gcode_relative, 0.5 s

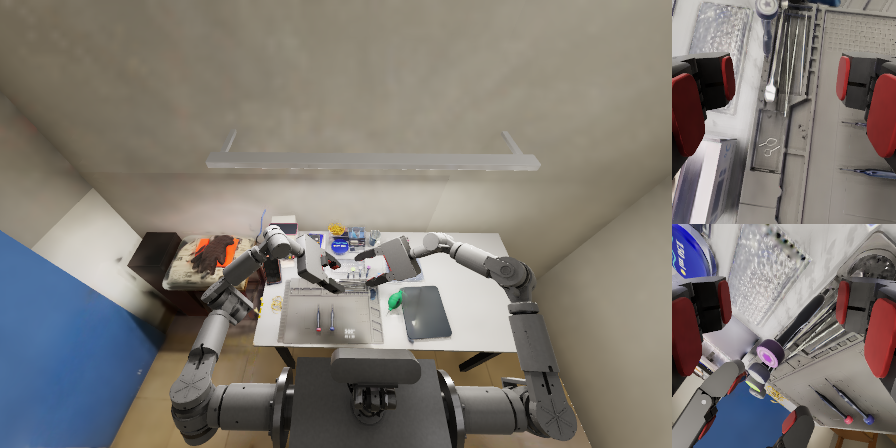R 589 -63 63, 18 60 -78, -77 -41 -49, 106. L 523 66 105, 8 -51 -86, -99 -10 -3, 106. Camera -59 67 1219, 63 1 -78, 1 -100 0

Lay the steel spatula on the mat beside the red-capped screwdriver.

T1 G91 G1 X-0.4 Y-0.1 Z-4.4 A0.0 B0.1 C0.1 S105.8
